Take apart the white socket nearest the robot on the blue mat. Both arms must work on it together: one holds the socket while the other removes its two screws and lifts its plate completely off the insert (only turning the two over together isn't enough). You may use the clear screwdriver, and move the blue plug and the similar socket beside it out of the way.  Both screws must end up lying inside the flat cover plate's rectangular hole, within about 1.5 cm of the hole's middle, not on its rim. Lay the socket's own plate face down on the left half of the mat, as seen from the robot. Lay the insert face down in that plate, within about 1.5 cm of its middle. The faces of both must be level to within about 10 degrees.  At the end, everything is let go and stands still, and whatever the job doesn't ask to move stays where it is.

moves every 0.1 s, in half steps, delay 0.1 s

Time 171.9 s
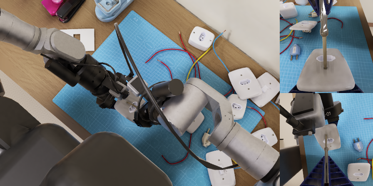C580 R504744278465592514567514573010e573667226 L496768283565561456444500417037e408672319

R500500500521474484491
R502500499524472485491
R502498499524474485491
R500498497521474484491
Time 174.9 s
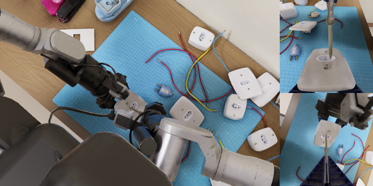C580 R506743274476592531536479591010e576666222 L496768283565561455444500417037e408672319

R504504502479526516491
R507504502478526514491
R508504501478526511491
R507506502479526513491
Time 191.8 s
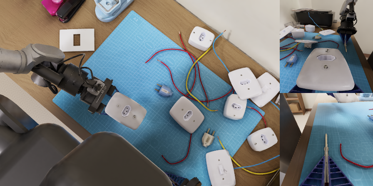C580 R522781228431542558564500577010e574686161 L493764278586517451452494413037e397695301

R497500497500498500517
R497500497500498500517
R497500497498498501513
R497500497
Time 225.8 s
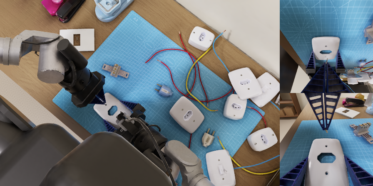C580 R477783283431542559565500576084e559708201 L472767289532592477562498578005e388677305

L478500557523512520496
L480500562524512521496
L476502561524510521496e523514514
L479504558524512521496e525520510
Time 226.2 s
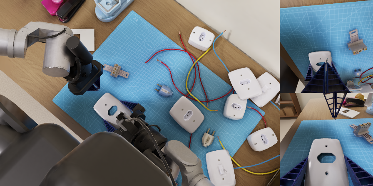C580 R477783283431542559565500576084e559708201 L466768302515599492569496572005e392677308

L480502560524510521496
L482502558524510521496
L479504558524512521496
L479504558524512521496
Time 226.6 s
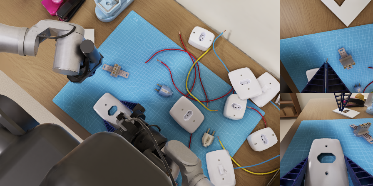C580 R477783283431542559565500576084e559708201 L461769315499600510575495566005e398680311

L479504558524510521496
L481504557523510523496
L478504557523512523496
L476504558524512521496
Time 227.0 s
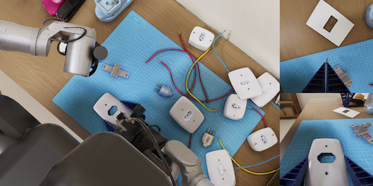C580 R477783283431542559565500576084e559708201 L456769328484595528581496559005e404683313

L475506554521510521496
L485504534512506514496
L486508523505504506496
L480510523504504505496
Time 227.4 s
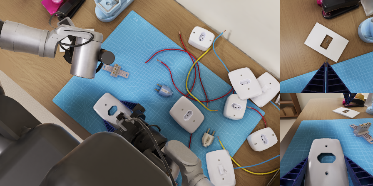C580 R477783283431542559565500576084e559708201 L453770336476589539584498555005e407684314

L476512518504502505496
L481512514
L484510512501500502496
L485506510503500503496
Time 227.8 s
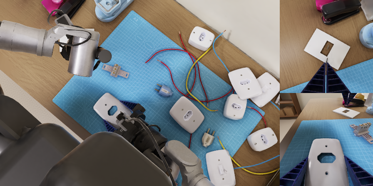C580 R477783283431542559565500576084e559708201 L449772340475588541584499554005e405684314

L488506508
L490506506e500490506
L488506508501502502496e500490506
L491504511
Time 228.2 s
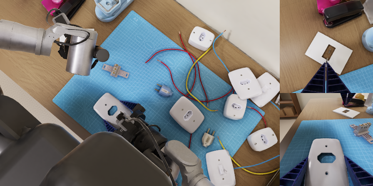C580 R477783283431542559565500576084e559708201 L446773341474587542584499554005e405683314

L495502507
L497502503
hold
hold
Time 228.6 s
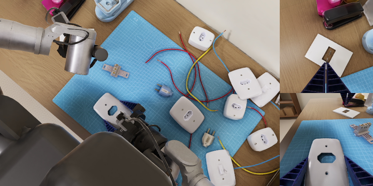C580 R477783283431542559565500576084e560707201 L446773342474587542584499554005e405683314

hold
R500478500 L494522508
R500458500 L489542515
R499446498500500503490 L488540508
R499446496497500503490 L494528502
R499450493491500502490 L500514500501500502514
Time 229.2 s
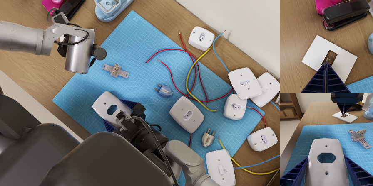C580 R478773282431542559565502576084e565703202 L444780345474587542584499553005e405685313

R499452493488502505490 L500506497500500503510
R498456491487502506490 L500502497498500501506
R499460490484502506490
R501460492486504505490
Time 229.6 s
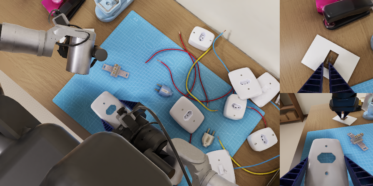C580 R478765281430545555567513573084e570695206 L444781344473587542585500553014e406686313

R501462492488504505490
R499476493493500504490
R500478494491500502490 L500470500
R501468492486504505490 L500440500
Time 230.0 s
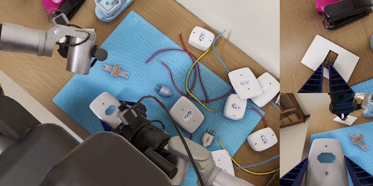C580 R478759280430548553568521571084e573688210 L444779344473587542585501553014e405685313

R499476496493502504490 L505454506
R499492498 L505486503
hold
hold
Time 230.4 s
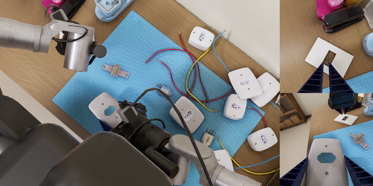C580 R478756279430548552568525569084e575685211 L444774344473587542585500553014e403680314

hold
R502500499478516517490 L506472489496498495507
R502500499452532534490 L511444479493498492507
R504498505451534535490 L515436484495498491500
R504498507445540543490 L519452473484496485517
R502498506431550552490 L519464464475494477516
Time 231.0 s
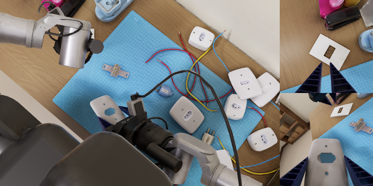C580 R477756278429548551568566532084e575685211 L447763339479592533583499555028e400672315

R504500505427552553490 L514474464475494474524
R501498504428552555490 L511480461475494474517
R503500503427552553490 L510482460473494476524
R503502503425552555490 L510482462475494477517
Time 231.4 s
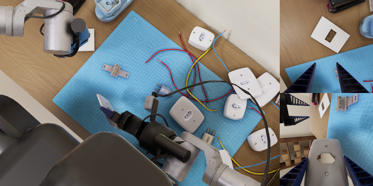C580 R477756279430548552534587464084e575686210 L451758329497599513580495560058e393660313

R503502503425552555490 L511484464475492477521
R501502502425550555490 L512486463473492476514
R499500498428550555490 L512488463473492476517
R500502500427550553490e499512487 L510490462473492478511e484480485
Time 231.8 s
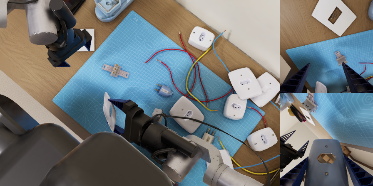C580 R478756279430549552478555419084e574687210 L454755320515598492576493564084e389652310

R500500500425552555490 L511494461473492478513e485492486
R501496504427552556490 L515496460473492476508
R498496501460530533490 L514498458473490476509
R498496501492506507490 L516500457473490478506
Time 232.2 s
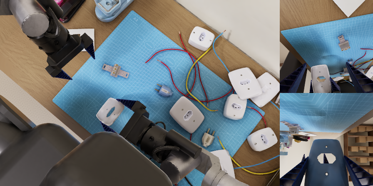C580 R478757279430549552441500419084e574690206 L458753310534590473572494569098e386652307

R500496503 L517504456473492478505
R500496503 L520504453472492477500
L519506452472492477500
L522506452472492477500
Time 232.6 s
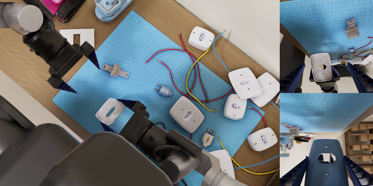C580 R478756279430549552441500420084e574690206 L463753300550575458567496574103e383660304

L520506456473492478500
L517506464479494482500
L512506471483494486500
L507504483491496492500
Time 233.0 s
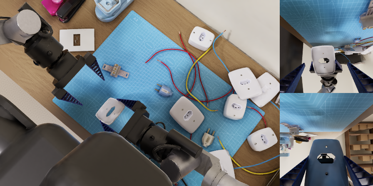C580 R478756279430549552441500420084e574690206 L467754292562560449564499577103e381671301

L504504486492498494500
Re499506493 L507502483491498492500
Re498508491 L507504483492498494500
L504504486493498495500
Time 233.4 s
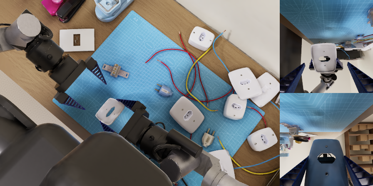C580 R478756279430549552441500419084e574690206 L469754289566554447563500578103e381676298

L502504487493498495500
L502504487493498495500
L502502487493498495500
L502502487493498495500
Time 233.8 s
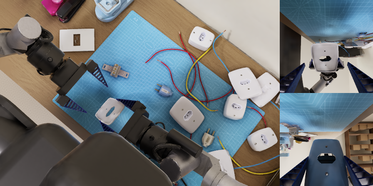C580 R478756279430549552441500420084e574690205 L470754287568549446562501579103e381679297

L501504492
L499504496
L497502497
L499502496
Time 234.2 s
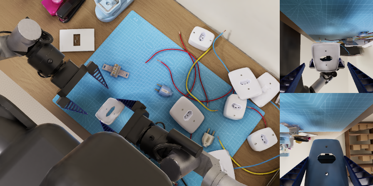C580 R478756279430549552441500420084e574690205 L470755286569547445561502579103e381680296

L499502496
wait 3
L512508489
L522516483
L522512486498500501500
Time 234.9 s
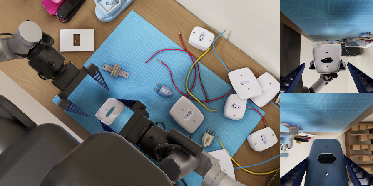C580 R478756279430549552441500420084e574690205 L472757283569547445561502579103e382682296

L519510491
L518508493501500502500
L516506491
L513506494
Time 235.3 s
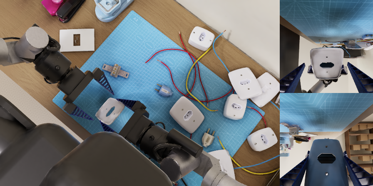C580 R478756279430549552441500420084e574690205 L475759281569548445561503579103e383684296

L510506494
L507504499
L509502498
L510504496
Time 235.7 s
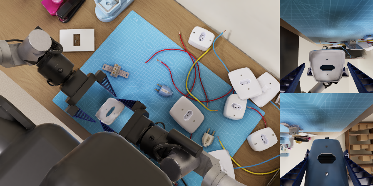C580 R478756279430549552441500420084e574690205 L476760280568548445561503579103e384685296

L510504496
L506502500501500502465
L503500503503500500465
L501498502502502499479
